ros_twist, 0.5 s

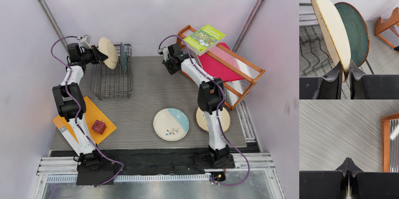R 531 -110 118, 54 23 -81, 56 -82 14, 0. L 577 284 219, 76 -59 -27, -41 -76 51, 9. Camera -194 16 980, 52 1 -85, -2 -100 -2

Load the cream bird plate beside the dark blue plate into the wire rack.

right_twist: {linear: {x: 0.000, y: 0.000, z: 0.000}, angular: {x: 0.00, y: 0.00, z: 0.00}}
right_gripper: {position: 0.000}
left_twist: {linear: {x: 0.004, y: 0.006, z: -0.060}, angular: {x: 0.07, y: 0.08, z: 0.01}}
left_gripper: {position: 0.000}
